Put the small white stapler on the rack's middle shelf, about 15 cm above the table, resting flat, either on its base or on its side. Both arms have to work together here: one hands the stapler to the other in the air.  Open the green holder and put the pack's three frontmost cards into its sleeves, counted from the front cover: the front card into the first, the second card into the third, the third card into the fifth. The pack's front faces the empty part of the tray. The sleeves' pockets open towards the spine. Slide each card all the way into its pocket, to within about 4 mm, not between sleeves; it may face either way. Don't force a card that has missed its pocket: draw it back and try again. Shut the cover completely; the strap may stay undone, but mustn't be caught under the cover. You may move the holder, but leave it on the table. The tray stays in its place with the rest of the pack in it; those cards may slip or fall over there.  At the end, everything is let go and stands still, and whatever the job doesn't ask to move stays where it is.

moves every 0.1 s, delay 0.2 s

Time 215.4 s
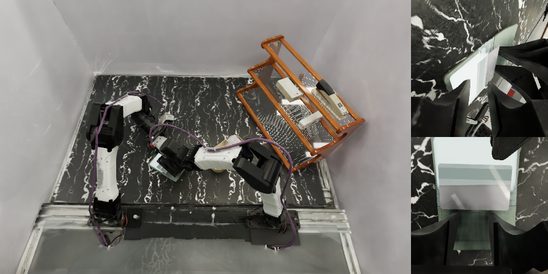C559 R465730350451580534556499583040 L456726366566562458554421469022

R486497509 L499502501
R486497508 L499502500
R484497509 L499502501
R482497509501499503500 L499502500
R481497510501499503500 L499502501
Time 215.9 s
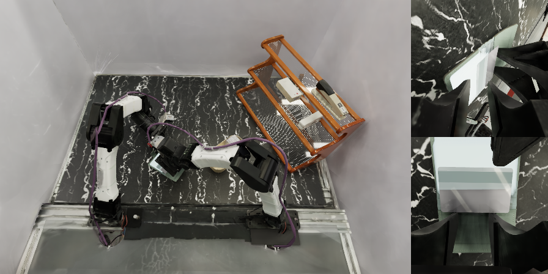C559 R465730351454582533556499583040 L456726366566562458554421469022

R480497511501499504500 L499502500
R479496511502499505500 L499502501
R478496512502499506500 L499502500
R478496512503499506500 L499502501
R478496512503499506500 L499502501
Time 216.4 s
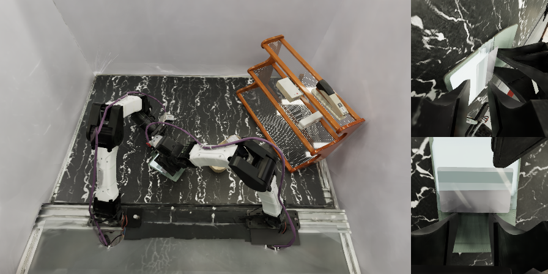C559 R464730351456584532556498583040 L456726366566562458554421469022

R479496512503499507500 L499502501
R479496512503499507500 L499502501
R479496512503499507500 L499502501
R479496512503499507500 L499502500
R479496512503499507500 L499502501
R479496512503499507500 L499502501
R479496512503499507500 L499502501
R479496512503499507500 L499502501
R479496512503499507500 L499502500
R479496512503499507500 L499502501
R479496512503499507500 L499502500
R500500500500500500500 L499502501
L499502500
L499502501
L499502501
R500499500500500502500 L499502501
R501497499500499504500 L499502501
R499496500501499505500 L499502501
R498496501501500505500 L499502501
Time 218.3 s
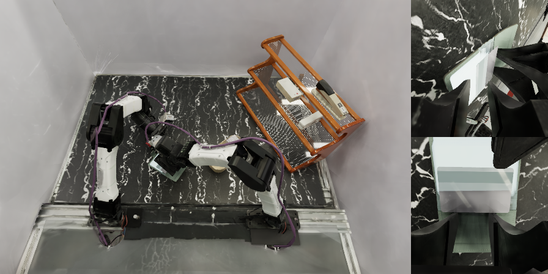C559 R464730351455583532556498583040 L456726366566562458554421469022

R497496502501500503500 L499502501
R495496503 L499502501
R494496504501499503500 L499502501
R492496505501499503500 L499502501
R491496506501499503500 L499502501
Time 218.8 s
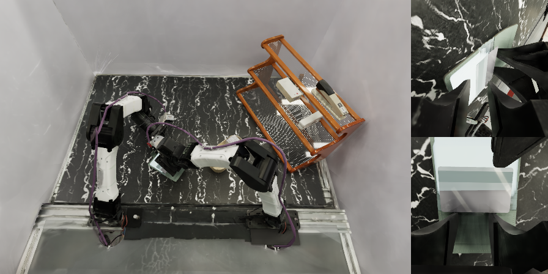C559 R464730351454582532556499583040 L456726366566562458554421469022

R489496507501499504500 L499502501
R489496507501499504500 L499502501
R489496507502499504500 L499502501
R489496507502499503500 L499502500
R489496507502499503500 L499502501
R489496507502499503500 L499502501
R489496507502500503500 L499502501
R490496506502500503500 L499502501
R490496506502500503500 L499502501
R492496505501500503500 L499502501
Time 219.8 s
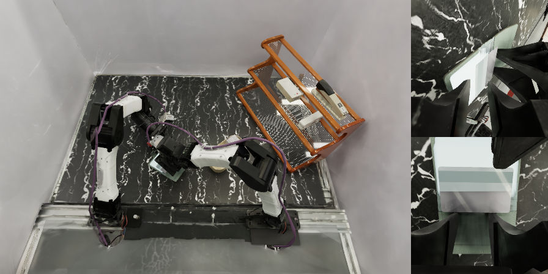C559 R464730351453582532556499583040 L456726366566562458554421469022

R499497502 L499502501
R503498500 L499502501
R504498499 L499502501
R504498499 L499502501
R504498499 L499502501
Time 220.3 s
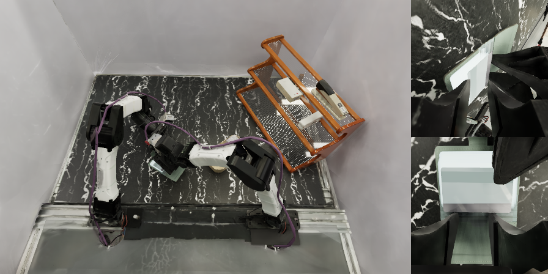C559 R461730353450580533556500583040 L456726366566562458554421469022

R504498499 L499502501
R504498499 L499502501
R503498499 L499502501
R503498498 L499502501
R503498498 L499502501
R502498499 L499502501
R501498499 L499502501
R500498500 L499502501
R499498501 L499502501
R497497501 L499502501
R495497502 L499502501
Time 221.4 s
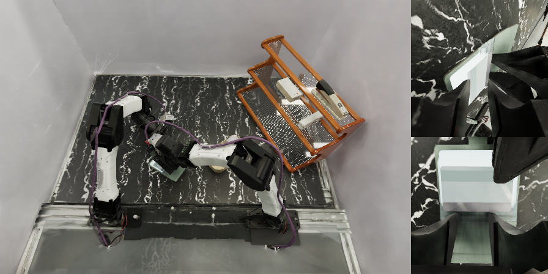C559 R461730353451581532555500583040 L456726366566562458554421469022

R496498502 L499502501
R497500502 L499502501
R498502501 L499502501
R498503501 L499502501
R498502501 L499502501
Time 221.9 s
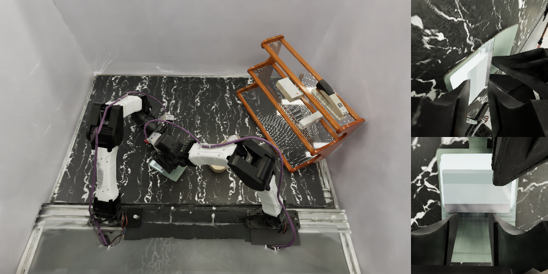C559 R460728353450580533555501583040 L456726366566562458554421469022

R498502501 L499502501
R498503500 L499502501
R499504500 L499502501
R500504500 L499502501
R500505499 L499502501
R500505499 L499502501
R501505499 L499502501
R501505499 L499502501
R500503499 L499502501
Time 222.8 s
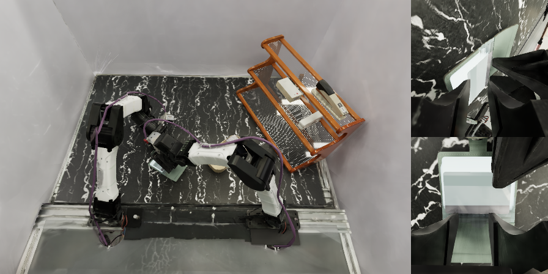C559 R460728353450580533555501583040 L456726366566562458554421469022

L499502501
L499502501
R502501499 L499502501
R504501497501499499500 L499502501
R505502497 L499502501
R505503497 L499502501
R505504497 L499502501
R504504498 L499502501
R503504498 L499502501
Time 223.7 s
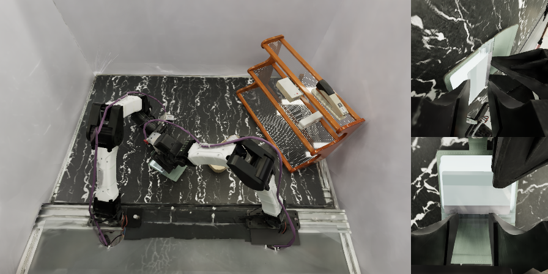C559 R460729353451581532555500584040 L456726366566562458554421469022

R502504499 L499502501
R501504500 L499502501
R500504501 L499502501
R499504501 L499502501
R497503501 L499502501
R496503502 L499502501
R496503502 L499502501
R496503502 L499502501
R497503501 L499502501
R498503501 L499502501
R498503500 L499502501
R499503500 L499502501
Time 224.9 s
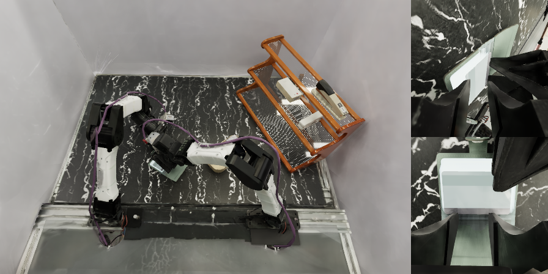C559 R459729354451581532555500584040 L456726366566562458554421469022

R499503501 L499502501
R499503501 L499502501
R499503501 L499502501
R500503501 L499502501
R500503501 L499502501
R501503501 L499502501
R500503500 L499502501
R501503501 L499502501
R507498497 L499502501
R513493493 L499502501
R521484486 L499502501
R529475481499499499500 L499502501
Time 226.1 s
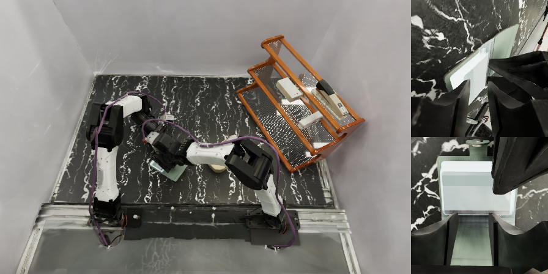C559 R458729354450580533555500584040 L456726366566562458554422469022

R532462476499499498500 L499502501
R532450472498498497500 L499502501
R526449473498498498500
R529452471496498495500 L499501501
R533457469494499491500 L499499502
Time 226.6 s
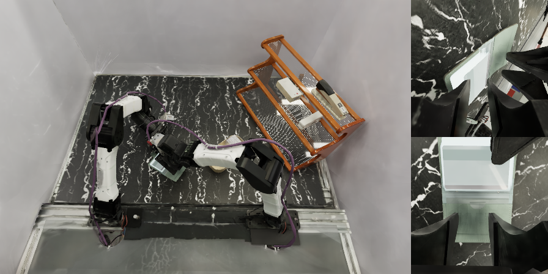C559 R466721349452582532554499584040 L456726366566562458554421469022

R532460471493500490500 L499499502
R533457474493504490500 L500495503504501501500
R536456477493508490500 L500491504505501500500
R540464487493515490500 L501485504508501500500
R541472496493521490500 L501479504510501500500
